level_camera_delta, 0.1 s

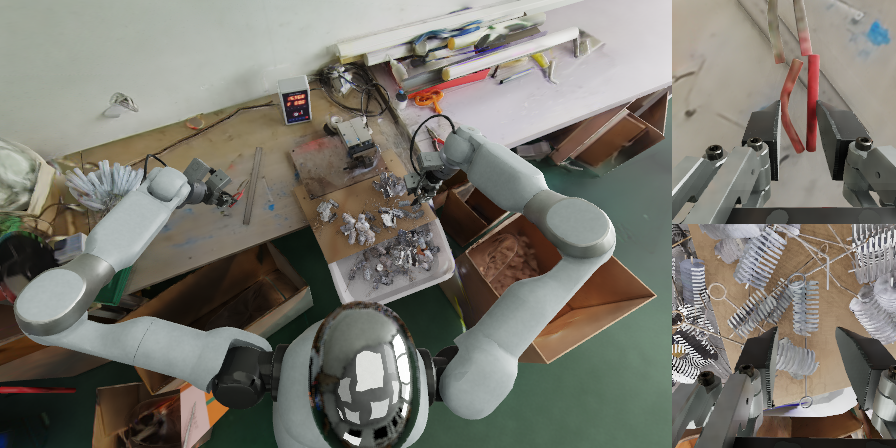R 259 1016 492, -25 97 -5, -17 1 99, 39. L -337 1011 490, 28 90 32, 76 0 -65, 25. Camera 1090, 1 93 37, 100 -1 0

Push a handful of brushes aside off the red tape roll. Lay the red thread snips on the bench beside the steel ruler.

R522467477500501500506 L444516514497495504475
